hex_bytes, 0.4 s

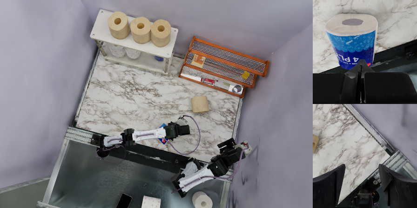R 416 1223 -41, 59 72 36, 53 0 -85, 69. L 79 1393 44, 6 99 9, 75 1 -67, 0. Camera 1522, 0 98 18, 100 0 0

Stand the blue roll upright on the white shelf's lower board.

8008008008008008003FB7FD8087FA7FF801800FFF
